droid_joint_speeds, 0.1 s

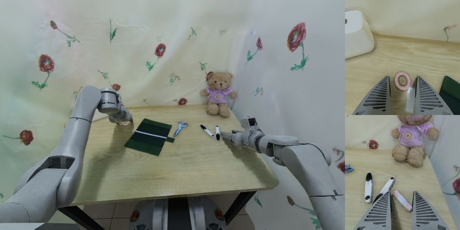R joints -86 -19 10 -126 17 -58 9, 419 -287 17, 79 13 -60, 16 -99 0, 58. L joints 45 17 1 -91 -63 74 53, 525 308 18, 56 13 -82, 21 -98 -1, 69. Base. Camera -112 24 578, 78 -1 -63, -1 -100 -1

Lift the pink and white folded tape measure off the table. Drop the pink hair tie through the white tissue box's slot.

[0.01, 0.00, 0.00, -0.01, -0.01, -0.02, 0.02, 0.85, -0.01, -0.02, 0.00, 0.00, -0.04, 0.00, 0.01, 0.76, 0.000, 0.000, 0.00]
